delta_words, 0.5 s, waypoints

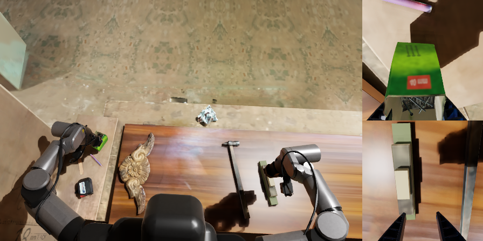R 429 1127 248, 0 100 -4, -99 -1 -12, 36. L -414 1233 449, 10 98 19, -88 -1 47, 46. Camera 1326, 2 91 41, 100 -2 0

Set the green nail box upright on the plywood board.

R right 0 L right 1 down 27 near 3 tipaway 0 open 25
